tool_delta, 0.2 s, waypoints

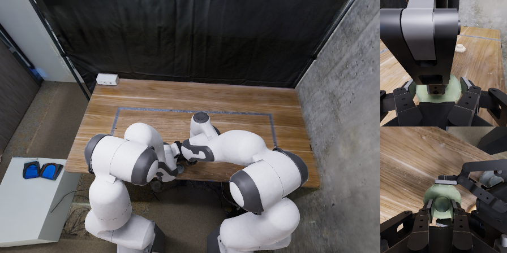R 67 1102 514, 1 100 0, -92 0 -38, 26. L 66 1125 511, 84 41 35, 39 0 -92, 65. Camera 1215, 2 86 52, 100 -2 0

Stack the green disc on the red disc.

R499501500500500500474 L501499499500500500460
